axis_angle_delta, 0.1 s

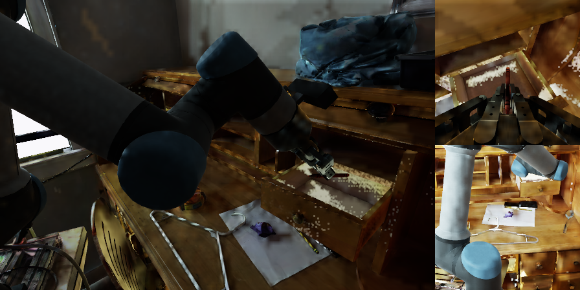R 686 -108 278, 66 -8 -75, -12 -99 0, 7. Camera 378 -407 504, 29 87 -39, 94 -34 -6

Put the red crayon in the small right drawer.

position: 3.1 -1.7 -3.2; rotation: -0.46 -0.61 0.64 0.1; gripper: 0.0
